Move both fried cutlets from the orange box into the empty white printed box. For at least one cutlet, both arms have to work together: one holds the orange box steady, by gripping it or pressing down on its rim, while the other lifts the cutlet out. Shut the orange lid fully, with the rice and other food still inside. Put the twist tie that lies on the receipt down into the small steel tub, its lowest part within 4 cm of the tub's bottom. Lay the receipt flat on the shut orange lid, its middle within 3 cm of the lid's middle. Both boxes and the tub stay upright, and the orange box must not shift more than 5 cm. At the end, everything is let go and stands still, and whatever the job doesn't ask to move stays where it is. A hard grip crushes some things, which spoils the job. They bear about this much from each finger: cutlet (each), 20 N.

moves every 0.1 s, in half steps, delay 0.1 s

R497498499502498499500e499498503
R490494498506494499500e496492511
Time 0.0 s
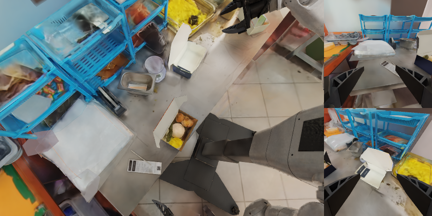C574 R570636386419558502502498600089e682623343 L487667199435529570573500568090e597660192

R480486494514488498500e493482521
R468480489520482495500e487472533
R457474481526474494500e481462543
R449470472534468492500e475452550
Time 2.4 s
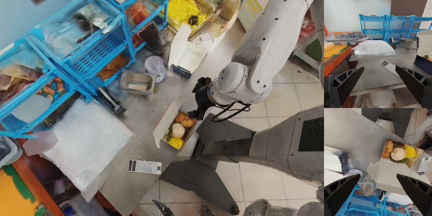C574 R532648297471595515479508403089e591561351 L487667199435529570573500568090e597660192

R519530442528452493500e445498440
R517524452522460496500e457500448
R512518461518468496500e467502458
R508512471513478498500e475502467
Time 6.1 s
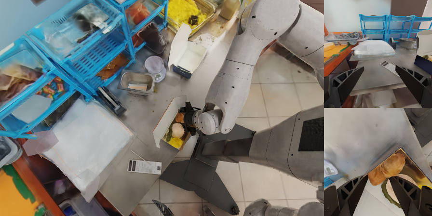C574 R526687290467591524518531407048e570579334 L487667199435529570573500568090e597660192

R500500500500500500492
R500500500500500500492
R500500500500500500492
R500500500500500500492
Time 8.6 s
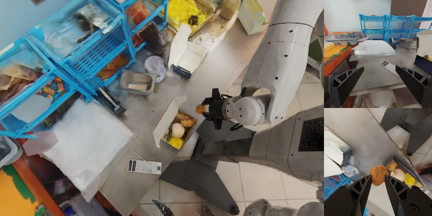C574 R546655296471591528507531405026e586556342 L487667199435529570573500568090e597660192

R494440585501518502500
R477440582498518501500e578466529
R480462550499514503500e546472509
R489484519502506504500
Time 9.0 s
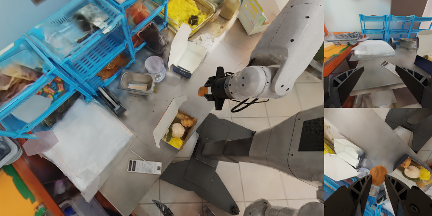C574 R545644311474591531496531405026e601550351 L487667199435529570573500568090e597660192

hold
hold
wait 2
R484504521496506502500e506512513
R449524582489524505500e518542542
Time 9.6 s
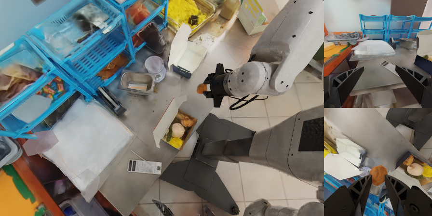C574 R544643313474591532494531405026e603551352 L487667199435529570573500568090e597660192

R429560674485548510500e539580572
R461608761491564504500e561606584
R535644803499568494500e574610575
R548598688501542493500e549566541
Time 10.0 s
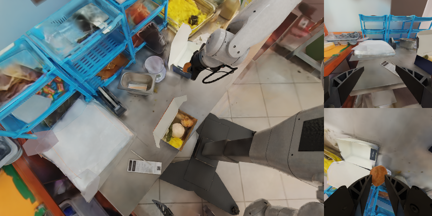C574 R534658351480592534463525410026e610564363 L487667199435529570573500568090e597660192

R576586652504532489500e544552527
R569570624505522491500e538542519
R560552582503518492500e526528512
R513512514
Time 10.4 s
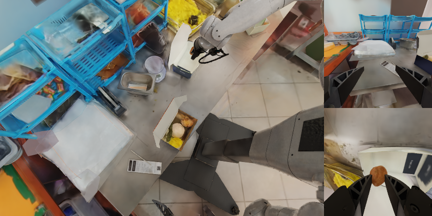C574 R548674382494591540447531421026e619575370 L487667199435529570573500568090e597660192

R497500499
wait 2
R497510499
R496520500
R498528501
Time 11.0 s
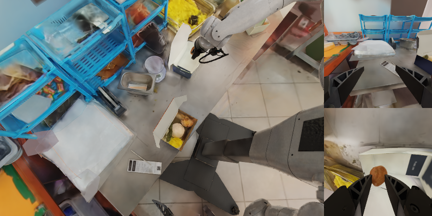C574 R548676383494591540446531422026e619576370 L487667199435529570573500568090e597660192

R500528500
R500528500
R501528502
R501528502
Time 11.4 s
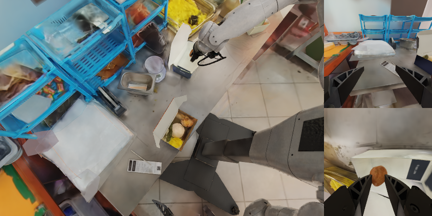C574 R548682383494591540446531421026e617578370 L487667199435529570573500568090e597660192

R502530499
R502518499500500500518
R501506502500500500518
R499500503500500500512
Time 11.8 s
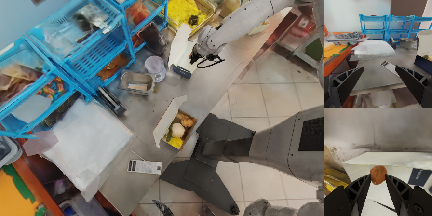C574 R548686382494591540446531422036e615580370 L487667199435529570573500568090e597660192

R500500500
hold
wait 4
R501460488
R504418476
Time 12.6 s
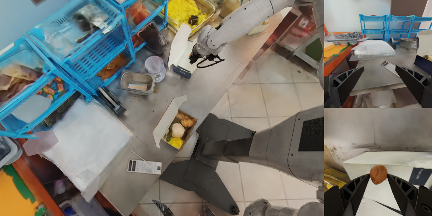C574 R548685382494591540446531422043e616579370 L487667199435529570573500568090e597660192

R493402459498494501500
R490412443496486500500
R486426425496480500500
R486434416495478498500
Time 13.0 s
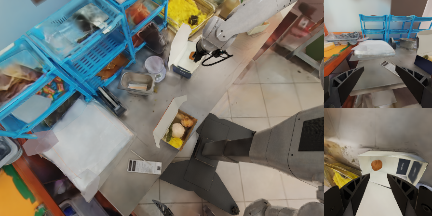C574 R548668373493592538452530418043e620572369 L487667199435529570573500568090e597660192

R485438409495476498500
R483436410495478498500
R485438409495476498500
R484436412495476498500
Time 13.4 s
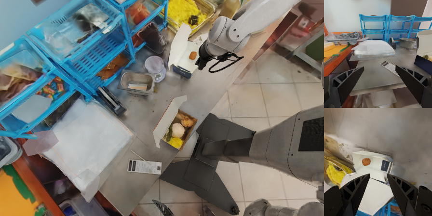C574 R546656354490594532466527410043e619565367 L487667199435529570573500568090e597660192

R486438411495476498500e480444468
R484436412496476500500e477440462
R484438412496476497500
R483438410495476498500
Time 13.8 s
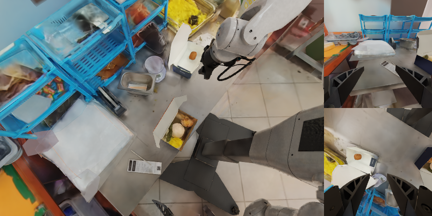C574 R543644336487596526482523404043e615555361 L487667199435529570573500568090e597660192

R483436410495478498500
R484436412495478498500
R482436413496476500500
R483438410496476500500
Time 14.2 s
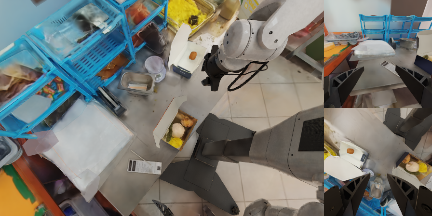C574 R541632318486597519499519402043e610547353 L487667199435529570573500568090e597660192

R489462445497486499500
R494484483
hold
hold
